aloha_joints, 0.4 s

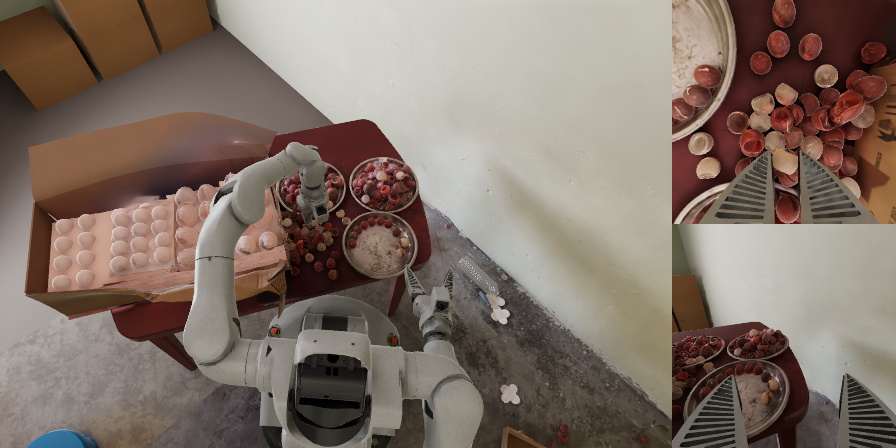R joints -142 5 9 -166 5 -24 6, 360 -268 202, 94 -2 -35, -3 -100 0, 119. L joints -33 9 143 -54 -24 -32 -54, 578 95 62, 0 0 -100, -42 91 0, 29. Camera -152 -1 1328, 50 1 -87, 7 -100 2
[-0.567, 0.154, 2.488, -0.948, -0.416, -0.565, -0.947, 0.24, -2.482, 0.086, 0.152, -2.893, 0.088, -0.415, 0.106, 0.99]

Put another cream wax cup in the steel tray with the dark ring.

[-0.697, 0.229, 2.472, -1.158, -0.442, -0.496, -0.863, 0.21, -2.482, 0.086, 0.152, -2.893, 0.088, -0.415, 0.106, 0.99]
